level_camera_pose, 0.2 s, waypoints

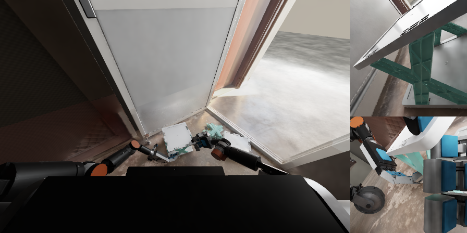R 138 800 399, -92 0 -40, 0 -100 0, 0, tips -98 -74 130, -85 -90 120, -50 -86 89, -26 -103 86. L -119 850 377, 18 14 97, 94 27 -22, 143, tips -104 36 147, -155 202 129, -127 222 126, -94 234 127. Base. Camera 958, 0 75 66, 100 1 0
R535700350408500460500400500000t500500500i500500500m500500500r500500500 L470712344518514597594527478143t500500500i500500500m500500500r500500500 B500500500

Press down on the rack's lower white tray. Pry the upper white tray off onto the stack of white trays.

L470712344518514597594527478144r500501500
